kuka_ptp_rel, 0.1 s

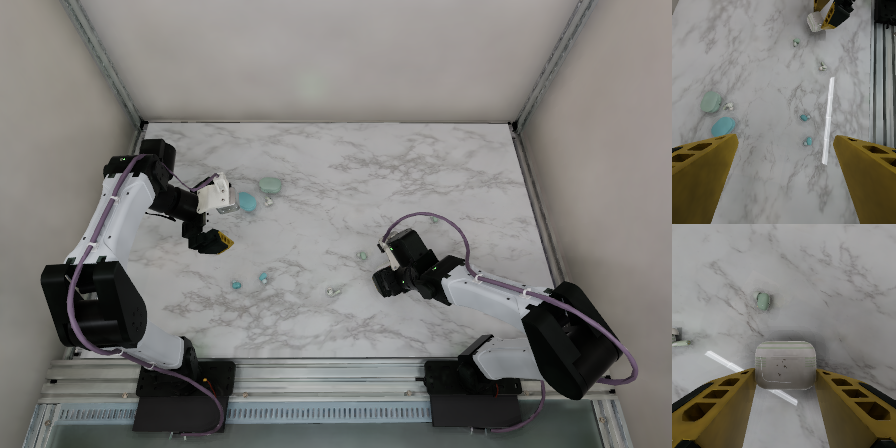R joints 38 75 30 -17 4 6, 233 -147 36, 42 23 -88, 48 -88 0, 58. L joints 4 88 75 -72 38 82, 284 217 187, 9 -62 -78, -99 -15 1, 94. Camera -164 1 956, 50 -1 -86, -1 -100 1

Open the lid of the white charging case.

R: PTP_REL {A1 -0.02, A2 -0.02, A3 0.06, A4 0.02, A5 -0.01, A6 -0.01}
R: GRIP(49.3)
